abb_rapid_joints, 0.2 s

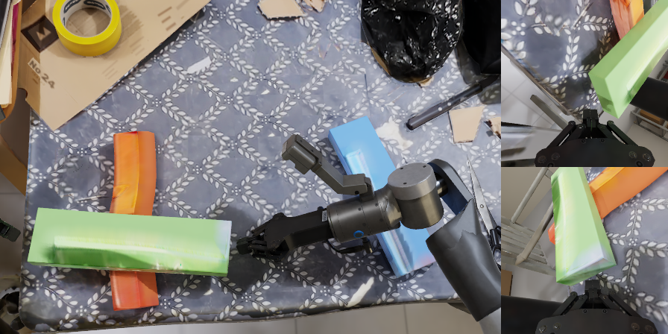R joints 24 45 -42 -93 46 46 59, 320 -63 55, -14 89 -44, 72 -21 -66, 0. L joints -95 60 126 -78 -74 55 -65, 345 261 64, -31 -59 -74, -41 -63 67, 0. Camera 160 -1 883, 32 -9 -94, -4 -100 8
T_ROB_R: MoveAbsJ [23.7,45.4,-42.3,-92.6,45.6,45.7,59.4], vmax, fine, tool0;
T_ROB_R: g_MoveTo 0.0;
T_ROB_L: MoveAbsJ [-95.5,60.0,125.6,-77.5,-74.2,54.9,-65.2], vmax, fine, tool0;
T_ROB_L: g_MoveTo 0.0;

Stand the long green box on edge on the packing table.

T_ROB_R: MoveAbsJ [23.8,44.4,-42.7,-92.1,45.3,45.7,58.9], vmax, fine, tool0;
T_ROB_L: MoveAbsJ [-94.7,59.7,125.1,-78.2,-75.4,55.3,-63.7], vmax, fine, tool0;
